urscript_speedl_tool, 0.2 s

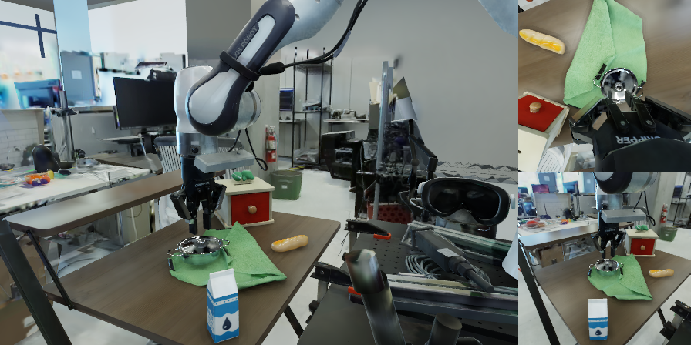R -133 280 722, 0 100 -1, -67 -1 -75, 36. Camera 356, 0 21 98, 100 0 0

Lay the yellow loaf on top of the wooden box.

speedl(in_tool([0.086, -0.103, -0.010, 0.00, 0.00, -0.72]), a=5)
rq_move(110)
